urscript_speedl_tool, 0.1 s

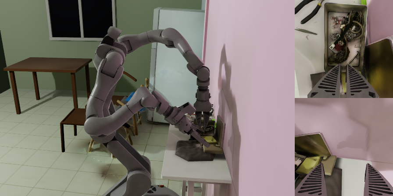R 290 679 1258, 77 63 4, 3 2 -100, 119. L 327 740 1509, 4 100 -2, 97 -5 -22, 15. Base. Camera 821, 0 34 94, 100 0 0

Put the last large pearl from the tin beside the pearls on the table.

speedl(in_tool([0.000, 0.000, 0.000, 0.00, 0.00, 0.00]), a=5) # right
rq_move(2) # right
speedl(in_tool([0.140, -0.047, -0.051, -0.01, -0.01, -0.63]), a=5) # left
rq_move(233) # left
set_base([0.000, 0.000, 0.00])
